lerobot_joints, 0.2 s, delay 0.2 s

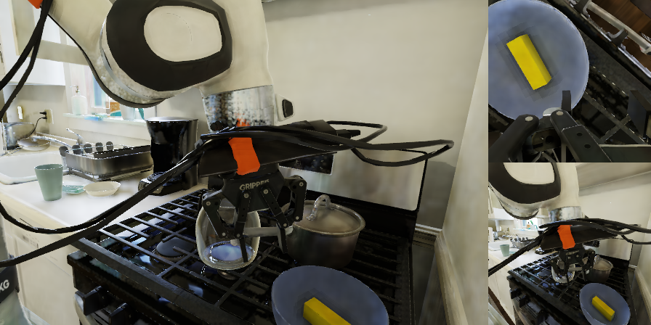R joints -17 -32 -44 -163 -39 146 -64, 230 -320 192, 12 -17 -98, -60 78 -21, 52. Camera -78 -452 390, 85 47 -22, 49 -87 4
{"j1.pos": -16.6, "j2.pos": -31.7, "j3.pos": -43.9, "j4.pos": -162.7, "j5.pos": -38.6, "j6.pos": 145.8, "j7.pos": -64.1, "grip.pos": 59}

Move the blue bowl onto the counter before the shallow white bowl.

{"j1.pos": -7.4, "j2.pos": -14.8, "j3.pos": -54.0, "j4.pos": -162.1, "j5.pos": -35.3, "j6.pos": 162.2, "j7.pos": -65.1, "grip.pos": 59}
